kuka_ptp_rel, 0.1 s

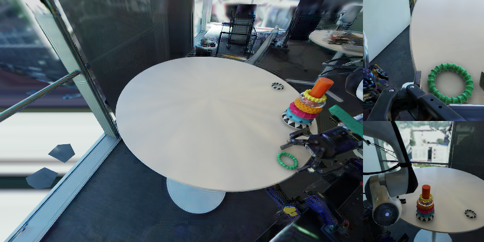R joints -14 15 -8 -161 87 122 6, 321 60 17, 29 78 -56, 94 -35 1, 81. Camera 279 494 462, 60 -34 -72, -50 -87 0

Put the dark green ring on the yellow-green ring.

PTP_REL {A1 -0.11, A2 -0.08, A3 0.10, A4 -0.01, A5 -0.07, A6 -0.02, A7 0.08}
GRIP(80.8)
